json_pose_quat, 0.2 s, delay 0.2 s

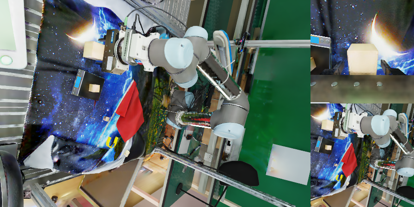R 670 -148 60, 0 0 -100, 0 -100 0, 77. Camera 1069 -52 650, -81 10 -58, -59 -17 79
{"arm": {"position": [0.670, -0.148, 0.060], "rotation": [0.001, 1.000, 0.000, -0.002], "gripper": 0.077}}

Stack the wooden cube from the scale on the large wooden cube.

{"arm": {"position": [0.670, -0.145, 0.082], "gripper": 0.078}}
